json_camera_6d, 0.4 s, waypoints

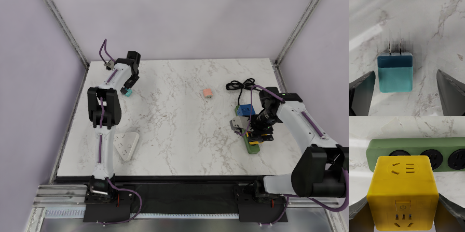R 351 77 813, -14 50 86, -11 -87 49, 60. L -259 -156 1036, -51 12 85, 50 -77 40, 71. Camera 855, -3 -50 -87
{"right": {"position": [0.351, 0.077, 0.813], "rotation": [-0.984, 0.021, -0.179, -0.107, -0.867, 0.486], "gripper": 0.060}, "left": {"position": [-0.259, -0.156, 1.036], "rotation": [-0.702, -0.630, -0.333, 0.497, -0.768, 0.404], "gripper": 0.071}}

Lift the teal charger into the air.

{"right": {"position": [0.352, 0.084, 0.816], "rotation": [-0.984, 0.015, -0.179, -0.104, -0.861, 0.498], "gripper": 0.018}, "left": {"position": [-0.273, -0.142, 1.054], "rotation": [-0.705, -0.637, -0.311, 0.491, -0.755, 0.435], "gripper": 0.070}}
